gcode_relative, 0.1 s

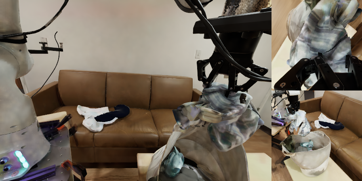R 498 -355 614, -1 0 -100, -10 100 0, 41. Camera 156 -459 722, 53 77 -36, 83 -55 7

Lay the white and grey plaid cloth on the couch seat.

G91 G1 X0.0 Y0.0 Z0.0 A0.0 B0.0 C0.0 S1.3
